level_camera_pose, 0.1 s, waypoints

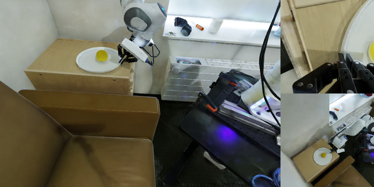R -77 455 667, -53 84 13, -82 -54 20, 5. Camera 449, 5 73 68, 100 -7 0
R481614417447584513418446520005

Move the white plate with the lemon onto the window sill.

R489610416447584513419445520000
